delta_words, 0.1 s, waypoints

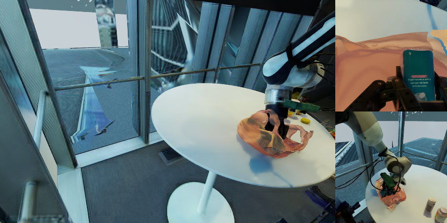R 433 416 469, -6 86 -51, -93 -23 -27, 39. Camera 449, 3 51 86, 100 -6 0

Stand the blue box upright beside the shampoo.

R right 18 up 45 away 5 tipaway 0 close 39
